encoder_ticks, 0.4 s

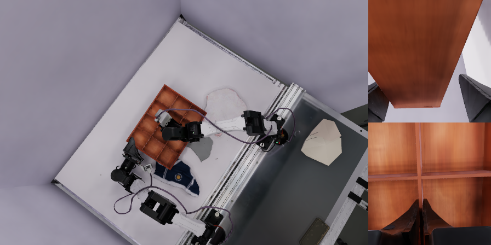R joints 41 125 106 -30 30 28, 462 4 112, 75 0 -66, 2 -100 2, 4. L joints 2 144 90 54 87 96, 550 157 104, 10 -100 0, 9 1 -100, 84. Camera 263 128 1394, 10 -15 -98, -82 -57 0
2509,3470,3251,1709,2387,2366,4,2073,3687,3066,2659,3035,3145,84

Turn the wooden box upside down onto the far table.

2509,3470,3251,1709,2385,2366,0,2050,3693,3105,2619,3050,3163,84
